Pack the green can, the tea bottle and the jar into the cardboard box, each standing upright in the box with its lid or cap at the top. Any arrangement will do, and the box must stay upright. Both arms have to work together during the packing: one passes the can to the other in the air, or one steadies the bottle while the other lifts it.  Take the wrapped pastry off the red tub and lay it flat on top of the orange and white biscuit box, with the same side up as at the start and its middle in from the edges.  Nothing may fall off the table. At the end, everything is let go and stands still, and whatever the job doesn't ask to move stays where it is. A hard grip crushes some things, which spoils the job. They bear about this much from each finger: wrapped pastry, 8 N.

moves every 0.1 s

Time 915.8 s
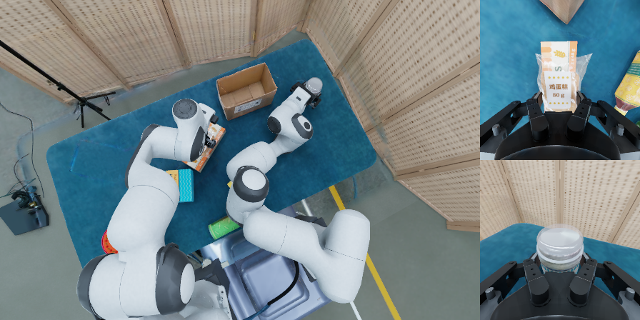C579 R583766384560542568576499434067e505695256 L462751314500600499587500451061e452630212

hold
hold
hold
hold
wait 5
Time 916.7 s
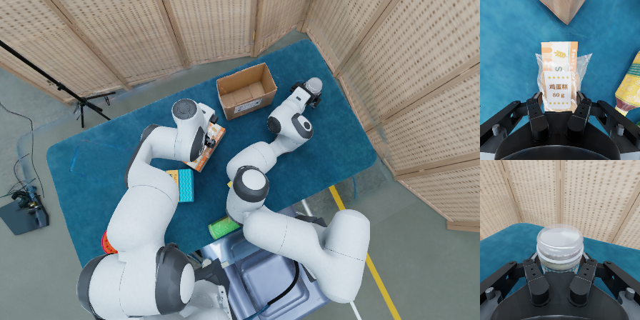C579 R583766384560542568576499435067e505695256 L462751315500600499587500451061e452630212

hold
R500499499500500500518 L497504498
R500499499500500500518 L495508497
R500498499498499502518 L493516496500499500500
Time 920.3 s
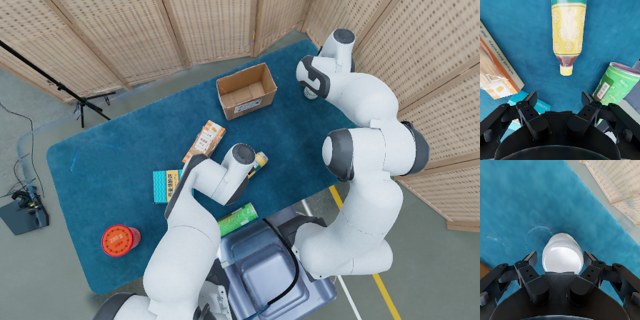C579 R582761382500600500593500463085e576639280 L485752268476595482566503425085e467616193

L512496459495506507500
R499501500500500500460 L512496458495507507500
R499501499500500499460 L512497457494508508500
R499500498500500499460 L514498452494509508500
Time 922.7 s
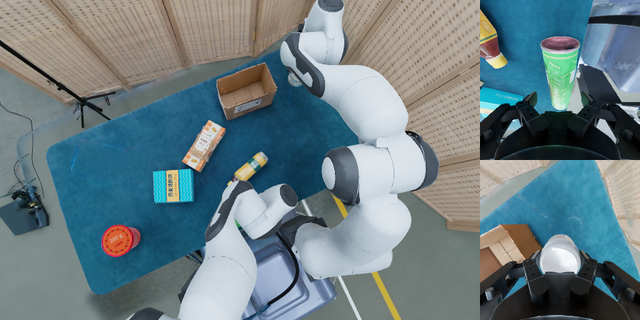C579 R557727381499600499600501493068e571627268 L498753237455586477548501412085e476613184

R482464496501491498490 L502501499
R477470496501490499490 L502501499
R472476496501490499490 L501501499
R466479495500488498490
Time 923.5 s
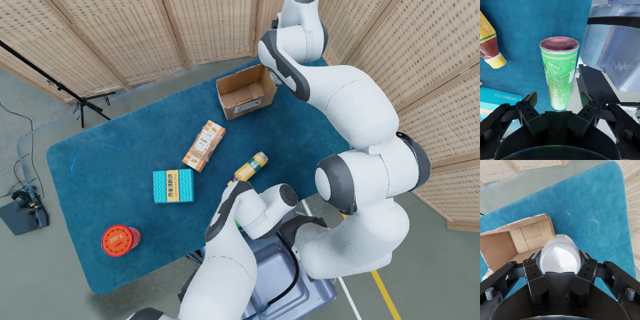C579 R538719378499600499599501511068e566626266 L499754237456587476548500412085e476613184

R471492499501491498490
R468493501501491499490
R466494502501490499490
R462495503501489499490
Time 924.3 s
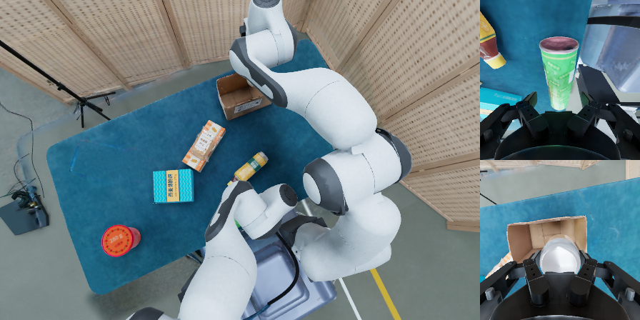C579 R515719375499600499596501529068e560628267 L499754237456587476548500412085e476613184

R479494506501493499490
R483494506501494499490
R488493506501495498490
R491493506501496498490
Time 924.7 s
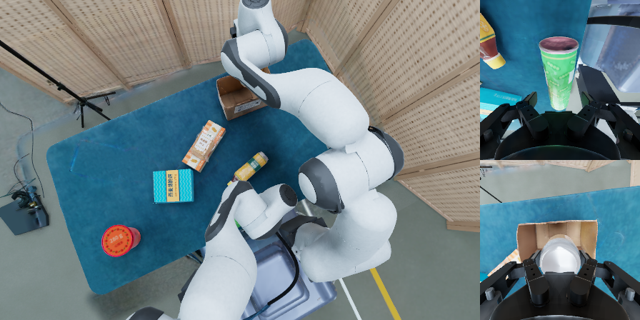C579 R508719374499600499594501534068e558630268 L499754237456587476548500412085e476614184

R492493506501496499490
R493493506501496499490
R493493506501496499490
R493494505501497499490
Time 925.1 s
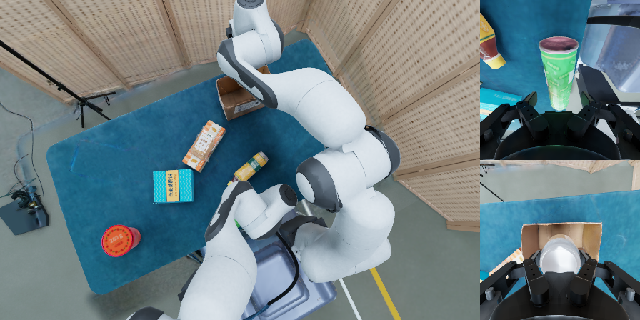C579 R504719374499600499593501537068e557631269 L499754237456587476548500412085e476614184

R494494505501497499490
R497494505
R500493506
R502493506
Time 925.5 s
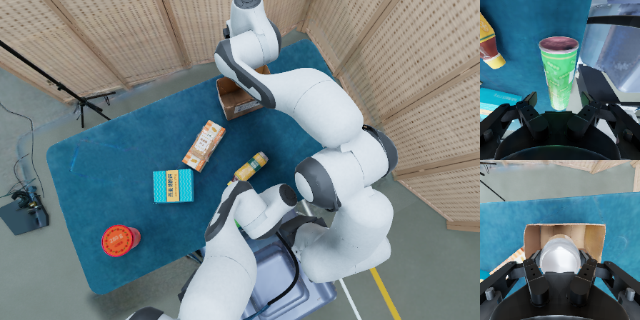C579 R502719374499600499592502539068e556632269 L498754237456587476548500412085e476614184

R503492506
R502493505
R501496503
R500499502
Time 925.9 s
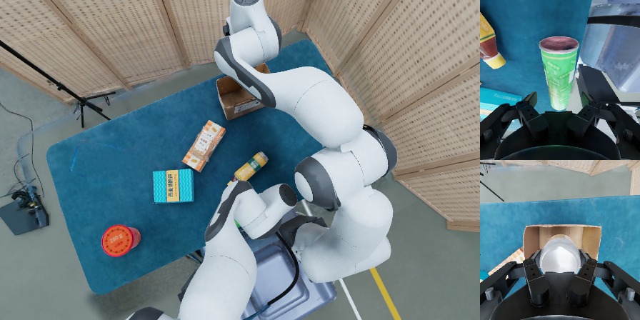C579 R503717375500600500592500540068e556632269 L498754237456587476548500412085e476614184

hold
hold
hold
hold
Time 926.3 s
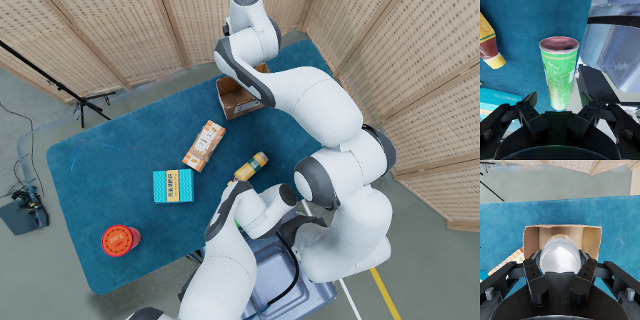C579 R503717376500600500592500540068e556632270 L498754237456587476548500412085e476614184

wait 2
R501503500 L498506499
R501508500 L495511497
R500520501 L488524494
R500530501 L482536491
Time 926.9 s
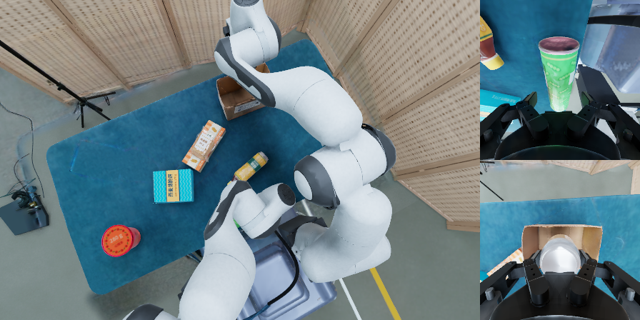C579 R503719376500600499592500540068e556633271 L498756236457587475548499412085e476614186

R499528502 L482533491
R499534502 L482533490
R499538502 L484532491
R499543501 L487525494
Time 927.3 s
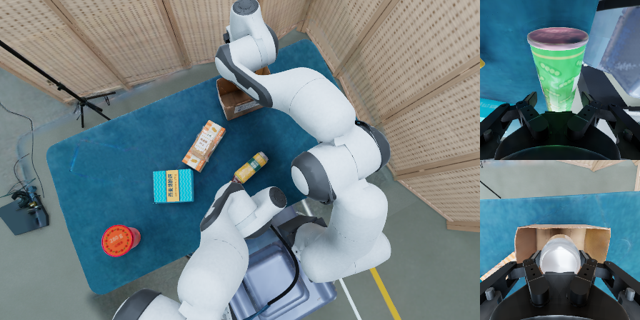C579 R503729376500600498592500540068e555636273 L493765234457586474548497412085e474616192

R500547500 L490519495
R500549500 L493512497
R501549500 L495507499503500501500
R501548500 L496504500503500501500
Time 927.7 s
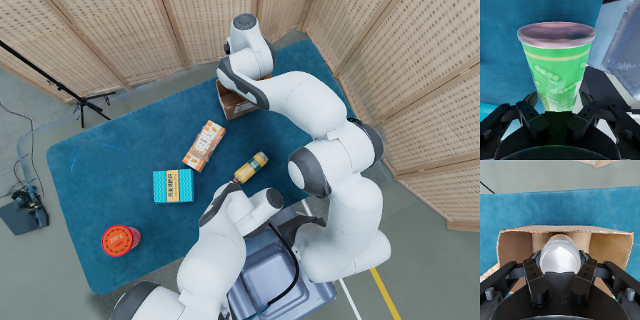C579 R503743376500600497591501541068e554640277 L492768233457586473548497413085e474618195

R501547500503502500490 L496503500503500501500
R501541500503502500490 L496503500503500501460
R501537501503502500490 L496503500503500501460
R502526501503502500490 L496503499503500501460
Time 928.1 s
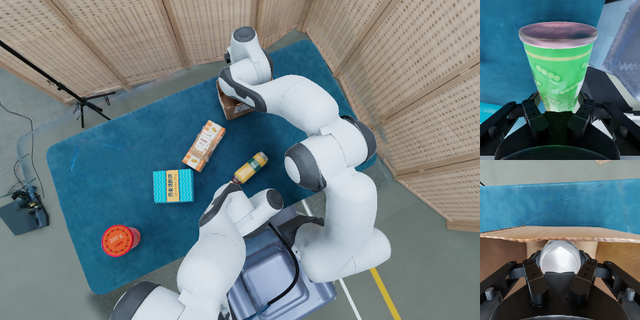C579 R502756376500600497591501541068e553645280 L491769233457587475548499412067e474618195

R502518501503503500490 L497502499502500501460
R502509502503503500490 L498495500501500500460
R502503502503503500490 L498489500501500500460
R502501502503503500490 L497476506504498497460
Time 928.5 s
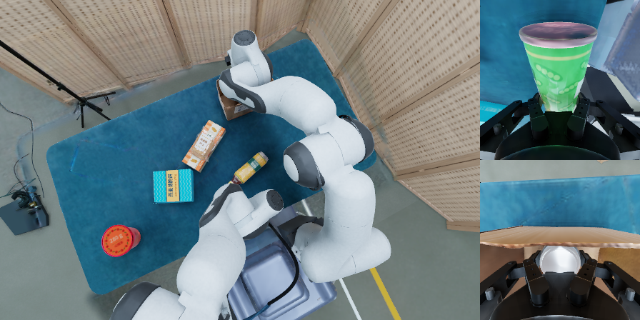C579 R503759375500600497591501541068e553646281 L491768233457587476549500413058e474617193

R502501502503503500490 L497463512506497495460
R502501502503503500490 L497458513507496494490
R502501502503503500517 L496451517509496493490
R501501500503502500517 L496449518510496491490
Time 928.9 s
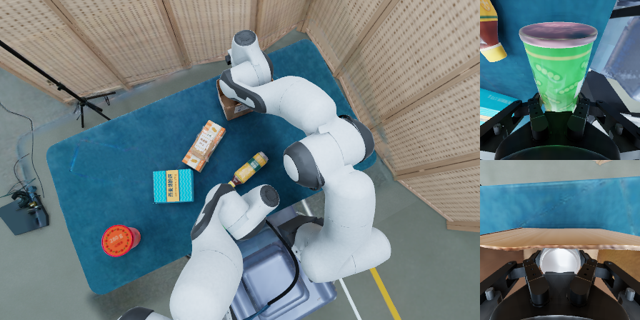C579 R503759377499600498592501540071e553646281 L491759239463591480554503416058e474613184

R501501498502502499517 L496449519511495490490
R501501496501501499510 L496460513509497492490
R501496495 L496461514509497492490
R501492495 L497461515509496491490
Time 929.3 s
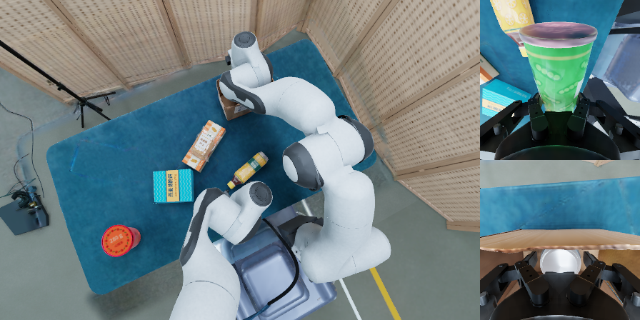C579 R502759377500600500592500539085e552646280 L490748246471595487559507419058e474610171

R502487497 L497457520511495489490
R502489498 L497465515508496492490
R503477497 L496464525511495490490
R503465496 L496464536513493487490
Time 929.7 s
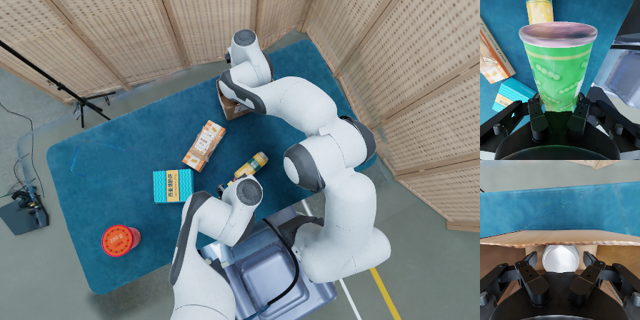C579 R502755377499600502592500539085e553644279 L489739253480598496565510425058e474609163

R503457495 L496469544514493486490
R503453493 L495473548513493486490
R503454492497500499500 L497478549512494487490
R502468492496500500500 L502484536508496490490
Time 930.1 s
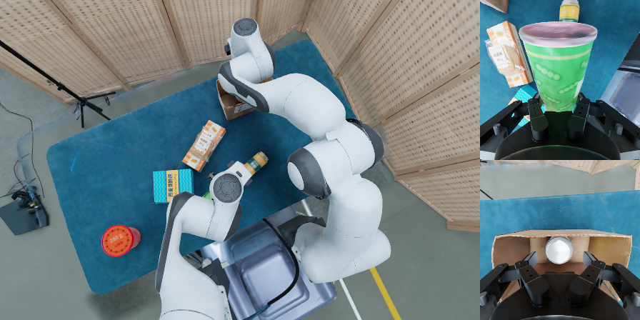C579 R503743378500600503592499539085e554639276 L485732265490599508572513432058e473609161

R500470491495500500500 L504487537507497490490
R498469490494500501500 L505488541508496489490
R496464490494501501500 L503487548509496488490
R495470492495501502500 L502490539507497491490
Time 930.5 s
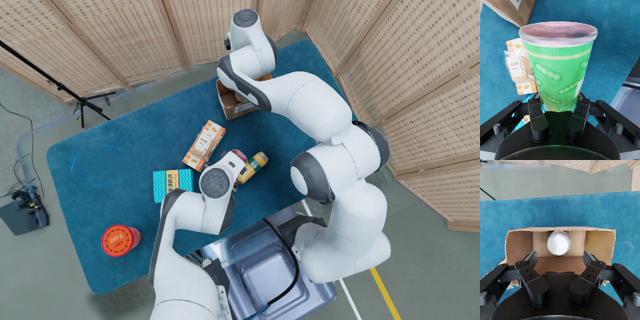C579 R504733377501600502592498538085e555635272 L484729277498598518577513438058e472609165

R493466489493502502500 L502490541507497490490
R491464486492503503500 L503489544508496489490
R489458484491503503500 L503486551510496488490
R490466487492502503500 L502488541508497491490
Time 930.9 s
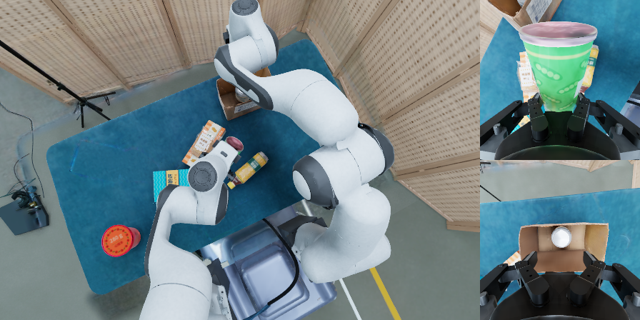C579 R502723374500600499593500536085e555633270 L483727288505596527582511444058e470610171

R490464486491503503500 L502488543508497491490
R490462485491504503500 L502488546509496490490
R488458483490504504500 L502486552511496489490
R489466487491503504500 L502488542508497491490
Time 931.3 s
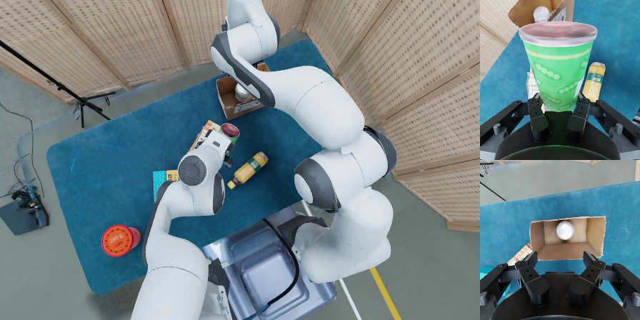C579 R501712371499600494595503532085e556631269 L481724299511592536586509450058e468611177

R489463486491503504500 L501489543508497491490
R489462485491503504500 L502487547509497490490
R488457483490503504500 L501485553511496489490
R489465486491502503500 L502487543509497491490
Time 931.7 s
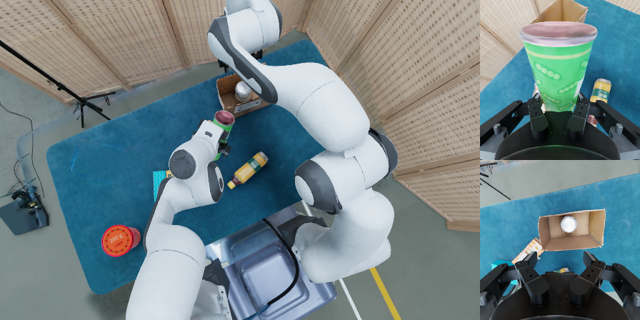C579 R499701367497599488596506528085e556631268 L479722311516588545589506456058e467613184

R488463484491503504500 L503488545509497491490
R486463481490503504500 L504487547510497491490
R484461478490503504500 L505485550511497490490
R480464472490503504500 L506486544510498491490
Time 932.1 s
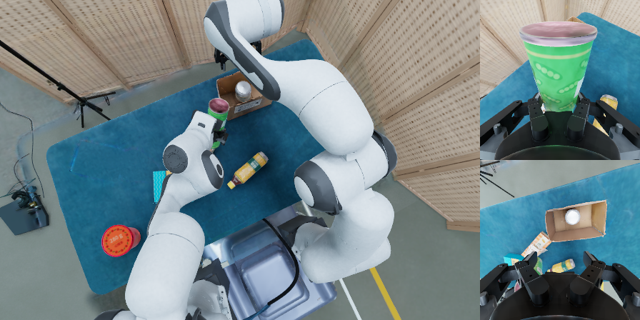C579 R496691362495598483597509523085e555631268 L478720321520582553592503461058e465615190

R476468466489504504500 L507488538508498492490
R476473463489504504500 L507489531507499494490
R477478463490503504500 L508490523505500495490
R481482466491502504500 L509491516504501497490
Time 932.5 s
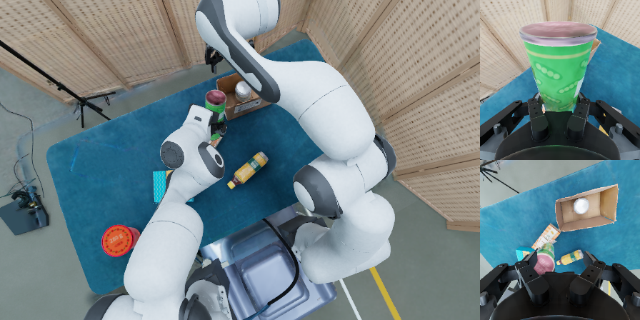C579 R490684354492597477598513517085e554629266 L477719328521579558593501464058e463617195

R484486469492501503500 L509491511503502498490
R488489471492501503500 L510491509503502498490
R491491474493501503500 L510491508503502498490
R493493476494500502500 L509491508503502498490
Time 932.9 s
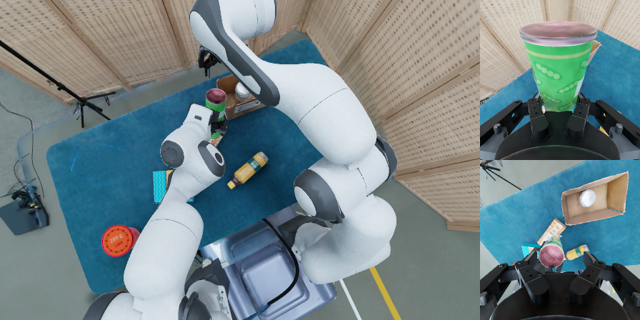C579 R486682348490596474598514514085e554628264 L478718329522578559593500464058e463618196

R495493478494500502500 L508492507502502498490
R495493479494500502500 L505495505
R494493480494499502500 L502498502
R495493480494499502500
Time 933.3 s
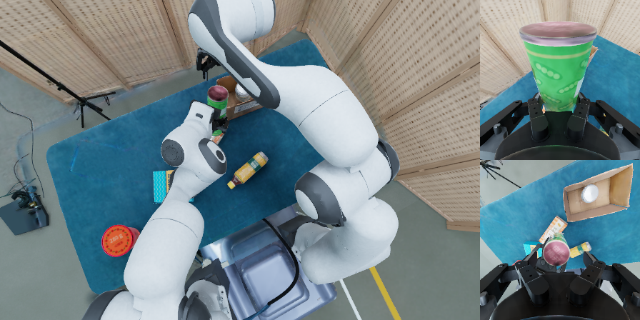C579 R485681346489596473598515513085e554627263 L479716331524576560593500463058e463618196

R495493481494499502500
R496494483495499502500
R498495486495499502500
R499495488496499502500
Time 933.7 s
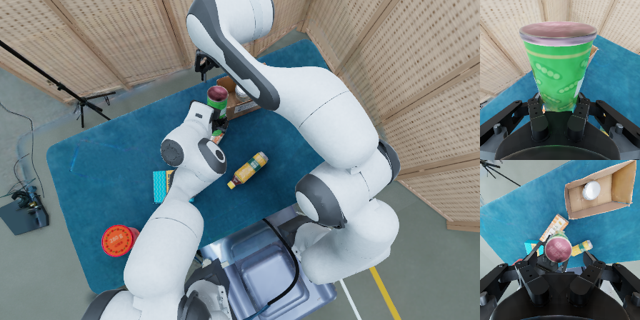C579 R484680344489595472598515512085e554626262 L479717331524576560593500463058e463618196

R499496489496498502500
R499496489496498502500
R499496490496498502500
R499496491496498502500
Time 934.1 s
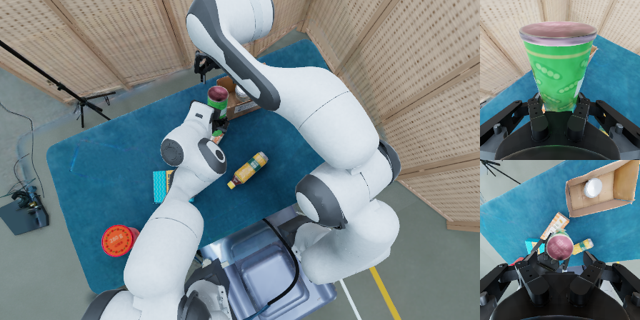C579 R483680342488595470598516512085e554626262 L479717331524577559593500463058e463618196

R500497494498499502500
R501498498
R502499500
hold
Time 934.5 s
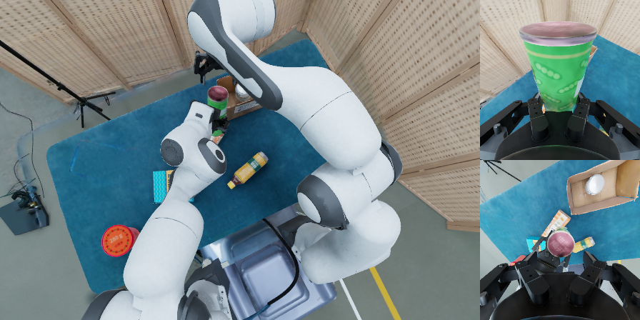C579 R483679341487594468598517511085e555626261 L479717331524577559593499463058e463618196

hold
hold
hold
hold
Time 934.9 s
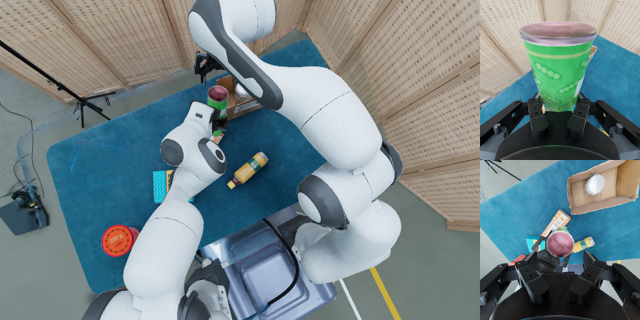C579 R483679341487594468598517512085e555626261 L479717331524577559593499463058e463618196

hold
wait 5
R499507499
R498513498
R496527495
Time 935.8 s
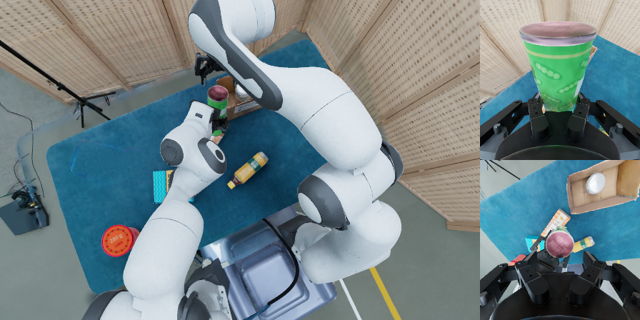C579 R484681340488594467598517512085e555626261 L479716331524577559593500463058e463618196

R493538493
R494534493
R494534491
R494532490
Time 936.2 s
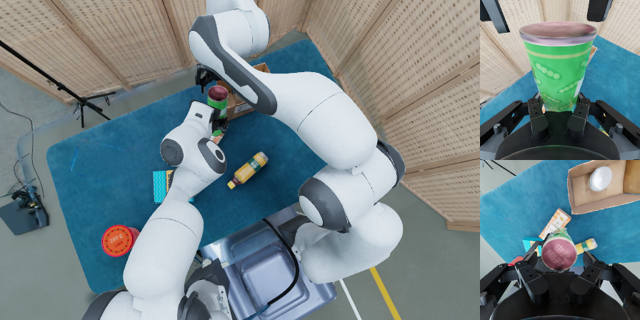C579 R482692338488593467598517512085e555625260 L479716331524577559593499463058e463618196

R495524492
R496517494
R497508497
R497502499
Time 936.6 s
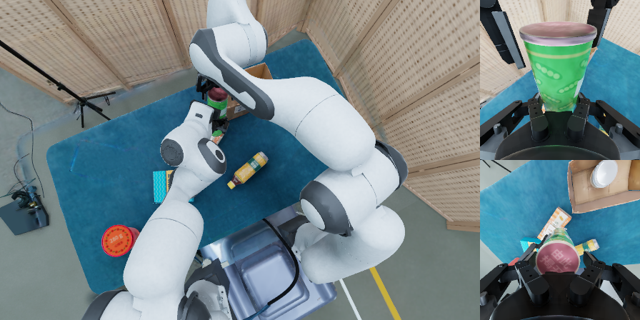C579 R482697336488593466598517512085e556624259 L479717330524577559593499463058e463618196

R496499501
R496499502
R496500503502500500460
R496501503501500500460
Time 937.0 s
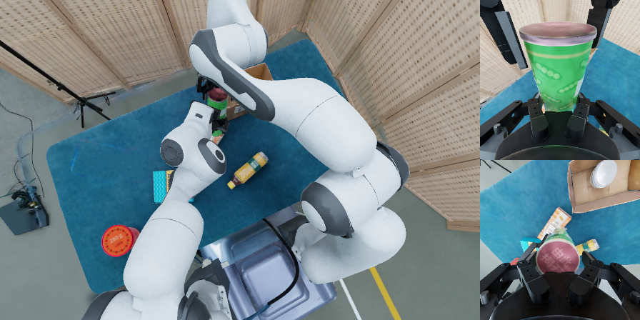C579 R482697336488594467598517512076e556623258 L479717330524577559593499462058e463618196

R496501502501500500460
R497501502501500500460
R499502502501500500460
R500502502500500500460
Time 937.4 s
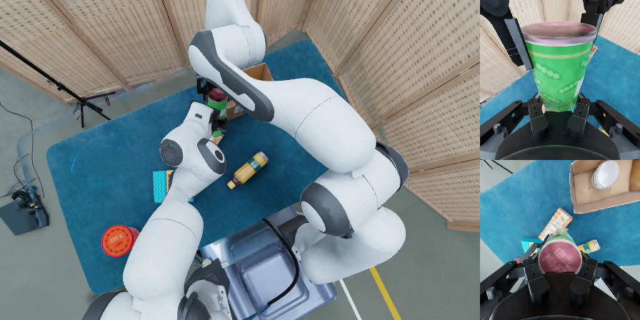C579 R481697336487594468598518513065e556623258 L479717330524577559593499463058e463618196

R500501502500500499460
R501501502
R501501502
R501501502
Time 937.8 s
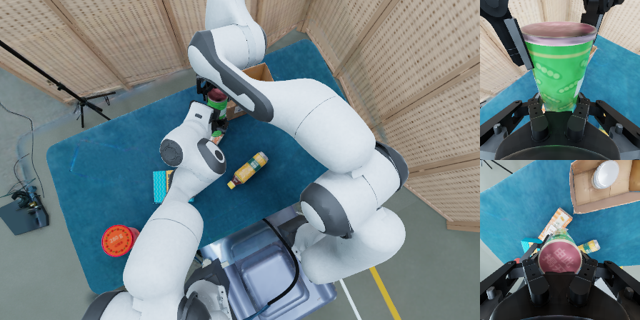C579 R481697336487594468598517513065e556623258 L479717330524577559593499463058e463618196

R501501502
R501501502
R501501502
R500501502 L501499501501500501527
R500501502 L501499501501500501527
R500501502 L501499501501500501527
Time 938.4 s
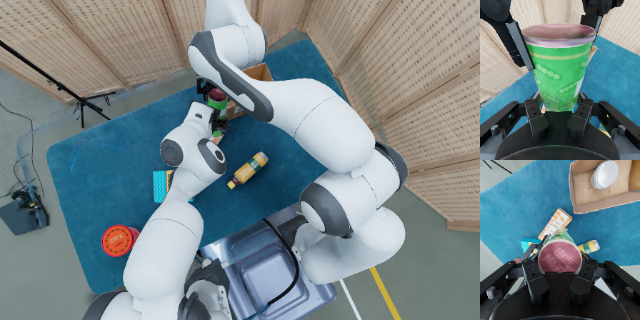C579 R481697336488594468598517513065e556623258 L479716330524577559593500463065e463618196

L500501501500500500519
R498497501 L500504500499500500511
R497495500 L499506500
R498495500 L499506500
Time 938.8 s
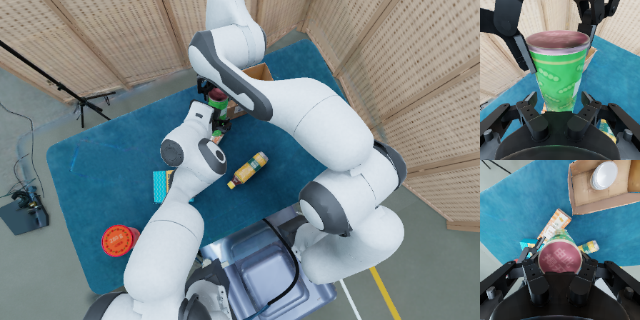C579 R481698337488594468598517513065e555624259 L479715331524576560593500463085e463618195

R498496499 L499506500
R500498498 L499506500
R500499498 L500505500
R501500498 L500503501
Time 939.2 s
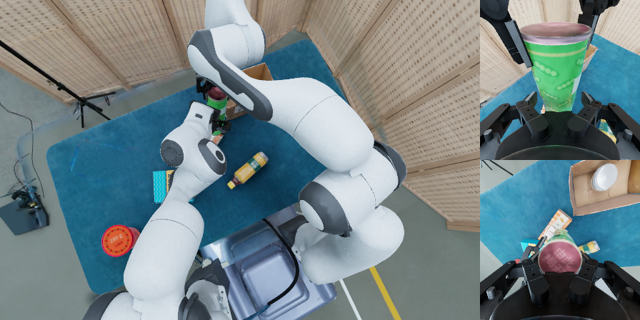C579 R481697337488594468598517513065e555624258 L479716330524577560593500463085e463618196

R501500498
R501500498
R501500498 L499493497
R501500498 L497487492
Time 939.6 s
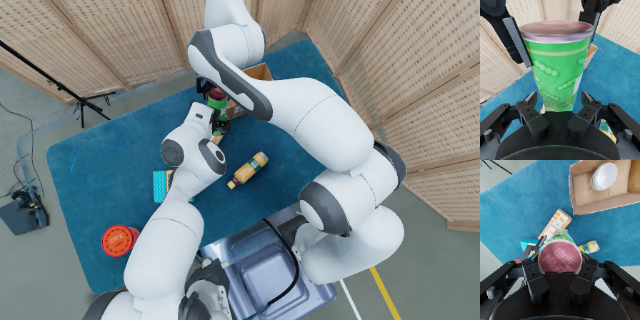C579 R481697337488594468598517513065e555624258 L479717330524577559593500463085e463618195

R502497502501501500490 L493476483
R503495505502502499490 L490466474
R504493507503502499490 L488462469
R507487515506504497490 L487459463
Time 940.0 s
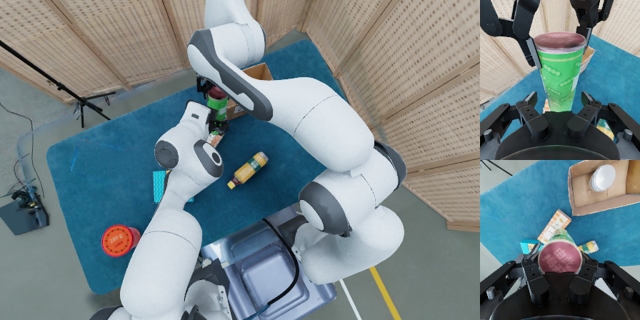C579 R481696338489595469598516513064e555624258 L477709327524577560593500462085e465615189

R510483521509506496490 L486458459
R511481523510506495490 L487462460
R514481531513508495490 L489469464
R515483534514509494490 L491477470
